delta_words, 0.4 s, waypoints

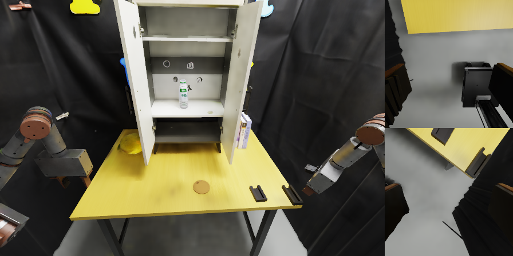R 455 502 435, -1 96 27, 78 -16 61, 72. L -434 495 436, 2 100 2, 100 -2 1, 72. Base. Camera 772, 0 50 86, 100 0 0

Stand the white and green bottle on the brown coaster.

R right 0 L right 118 up 38 away 61 tipaway 24 B500500500
